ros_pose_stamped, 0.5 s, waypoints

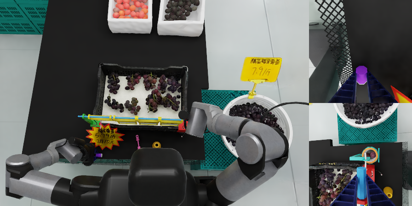R 326 -247 314, 20 -31 -93, -98 2 -22, 17. L 179 308 16, 0 -22 -98, 100 0 0, 21. Camera 79 -8 1394, 29 -1 -96, 1 -100 2
right_pose: {position: {x: 0.3256, y: -0.2472, z: 0.3137}, orientation: {x: 0.673, y: -0.715, z: 0.186, w: 0.036}}
right_gripper: {position: 0.0169}
left_pose: {position: {x: 0.1786, y: 0.3080, z: 0.0164}, orientation: {x: 0.701, y: 0.704, z: -0.078, w: 0.077}}
left_gripper: {position: 0.0205}

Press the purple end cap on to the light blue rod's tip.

right_pose: {position: {x: 0.3255, y: -0.2477, z: 0.3136}, orientation: {x: 0.677, y: -0.711, z: 0.187, w: 0.040}}
right_gripper: {position: 0.0000}
left_pose: {position: {x: 0.1784, y: 0.3080, z: 0.0165}, orientation: {x: 0.704, y: 0.702, z: -0.078, w: 0.075}}
left_gripper: {position: 0.0075}
